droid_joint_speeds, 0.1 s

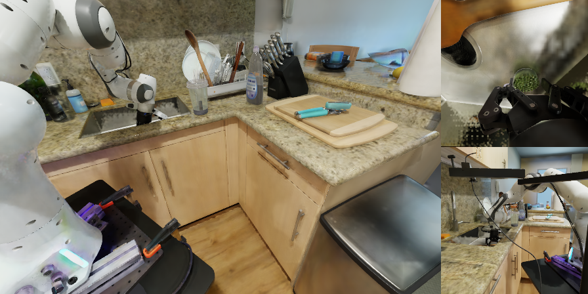R joints 32 55 7 -86 15 127 -140, 464 440 24, -35 10 -93, -26 -97 -1, 76. Camera 49 -433 513, 66 52 -55, 59 -81 -6

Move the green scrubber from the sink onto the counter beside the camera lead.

[0.02, 0.00, -0.02, 0.00, 0.01, 0.00, -0.01, 0.14]
